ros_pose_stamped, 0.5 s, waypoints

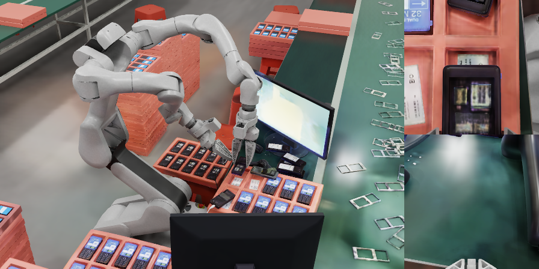R 457 173 19, 72 11 -68, 16 -99 1, 7. L 553 7 137, -1 -17 -98, -100 7 0, 45. Camera 884 -1409 1266, -28 78 -56, 94 34 0
right_pose: {position: {x: 0.4569, y: 0.1725, z: 0.0188}, orientation: {x: -0.914, y: -0.076, z: -0.398, w: 0.030}}
right_gripper: {position: 0.0067}
left_pose: {position: {x: 0.5526, y: 0.0071, z: 0.1371}, orientation: {x: 0.680, y: -0.728, z: 0.059, w: 0.064}}
left_gripper: {position: 0.0449}

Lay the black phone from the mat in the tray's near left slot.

right_pose: {position: {x: 0.4571, y: 0.1726, z: 0.0192}, orientation: {x: -0.914, y: -0.075, z: -0.399, w: 0.029}}
right_gripper: {position: 0.0000}
left_pose: {position: {x: 0.5515, y: -0.0079, z: 0.1165}, orientation: {x: 0.679, y: -0.729, z: 0.059, w: 0.063}}
left_gripper: {position: 0.0377}
